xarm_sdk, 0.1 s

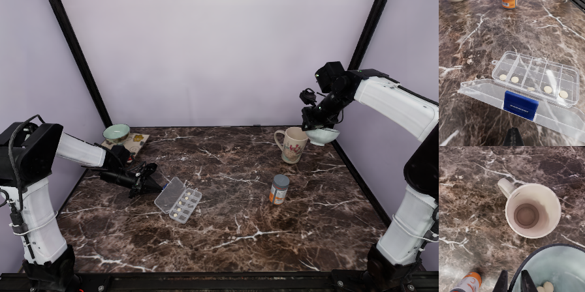R 422 -302 225, 45 14 -88, 22 -97 -4, 14. L 298 217 47, -4 -89 -46, -100 4 2, 0. Camera -176 -1 655, 76 0 -65, 0 -100 -1
right.set_servo_cartesian([422.1, -302.3, 225.2, -177.5, -28.2, 11.8])
right.set_gripper_position(127)
left.set_servo_cartesian([297.9, 217.4, 46.7, 177.8, -62.5, -90.2])
left.set_gripper_position(0)

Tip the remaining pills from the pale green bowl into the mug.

right.set_servo_cartesian([436.7, -307.8, 243.4, -179.7, -32.8, 12.0])
right.set_gripper_position(0)
left.set_servo_cartesian([297.9, 217.4, 46.6, 177.7, -62.5, -90.1])
